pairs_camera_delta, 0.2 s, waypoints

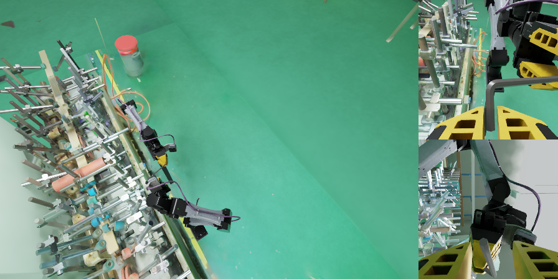R -241 125 1119, 51 65 -57, -3 -65 -76, 30. L -283 210 1071, -45 -61 65, 86 -48 14, 5. Camera 2270, 0 -48 -88

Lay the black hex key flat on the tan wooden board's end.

R: position x=-2 y=-1 z=-2 rotation rx=-0.4 ry=+0.3 rz=+0.7 grip=+1 | L: position x=-2 y=+0 z=-1 rotation rx=+1.4 ry=+1.5 rz=-2.2 grip=-5
